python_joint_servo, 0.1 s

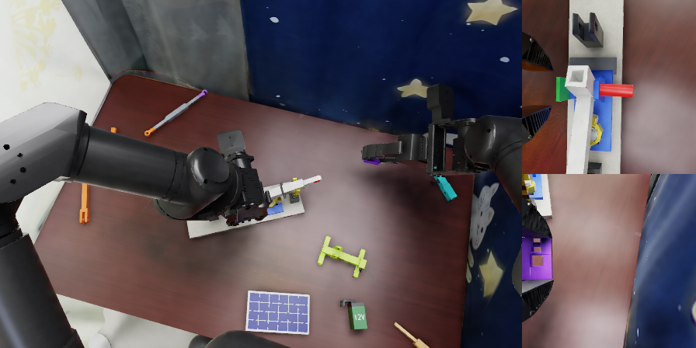R joints -115 -24 143 -60 -142 50 25, 574 -137 113, 13 58 -80, 28 -80 -53, 44. L joints -131 30 -137 -124 -157 -11 52, 365 105 94, 0 0 -100, 47 -88 0, 38. Camera 148 14 969, 35 9 -93, 26 -97 0
right.servo_j([-2.009, -0.423, 2.499, -1.047, -2.478, 0.867, 0.440])
right.gripper.move(0.044)
left.servo_j([-2.285, 0.525, -2.399, -2.171, -2.734, -0.188, 0.906])
left.gripper.move(0.038)

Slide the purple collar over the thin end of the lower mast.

right.servo_j([-1.953, -0.463, 2.446, -1.032, -2.437, 0.927, 0.733])
right.gripper.move(0.000)
